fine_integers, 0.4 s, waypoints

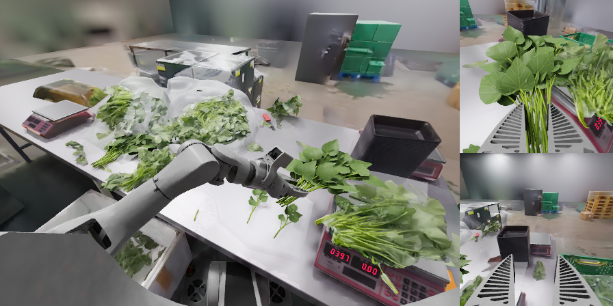R -20 -654 419, 89 -30 -35, -32 -95 0, 81. L 190 -203 174, 27 -78 -57, -92 -38 8, 42. Base. Camera -227 28 659, 78 1 -63, 1 -100 0
-2050,-65396,41863,24007,-3972,16740,8079,18962,-20329,17384,19913,-12809,9747,4220,0,0,0

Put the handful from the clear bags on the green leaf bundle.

-2113,-65467,41789,24067,-3931,16668,8176,6607,-31984,21384,17796,-15101,9215,0,-17,-1,-8
